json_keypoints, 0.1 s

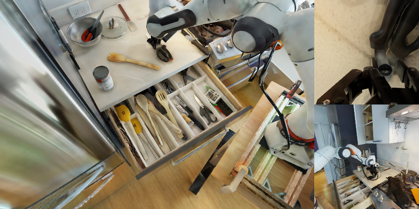R 753 -72 13, 6 -1 -100, 1 100 -1, 34. Camera 247 537 880, 28 -34 -90, -77 -63 0
{"arm": {"points": [745.9, -70.3, 132.4, 752.8, -98.9, 13.0, 753.5, -44.9, 12.3]}}

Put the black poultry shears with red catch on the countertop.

{"arm": {"points": [746.4, -61.6, 134.5, 751.8, -71.1, 14.6, 752.0, -50.8, 14.7]}}
